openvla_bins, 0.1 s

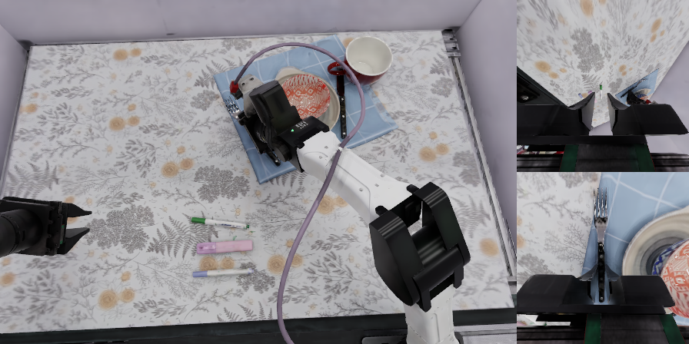R -1 -84 791, -38 -23 89, 80 -57 19, 14. L -305 85 574, -2 -1 100, 11 -99 -1, 26. Camera 746, 0 -32 -95

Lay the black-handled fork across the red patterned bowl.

129 127 122 126 131 133 0 128 128 128 128 128 128 73
